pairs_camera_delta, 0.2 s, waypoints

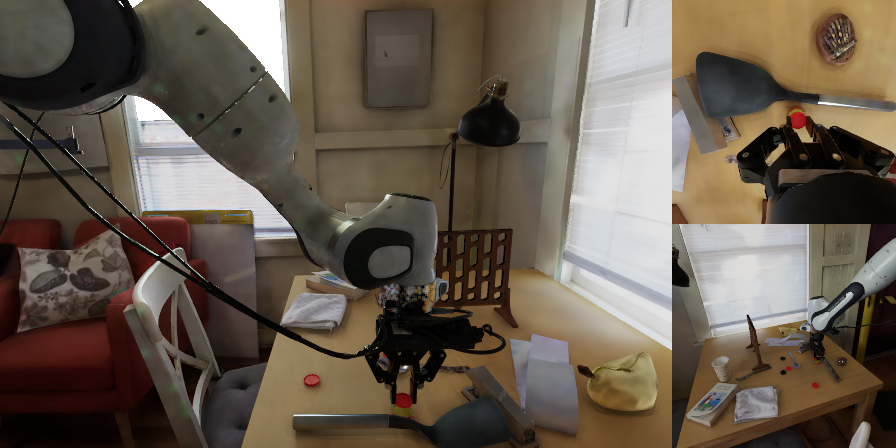R 116 293 589, 1 98 21, -100 2 -2, 31. Camera 458, -3 -98 -22

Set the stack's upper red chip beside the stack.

position x=+8 y=-28 z=+30 rotation rx=+0.6 ry=+0.2 rz=-0.4 grip=-8
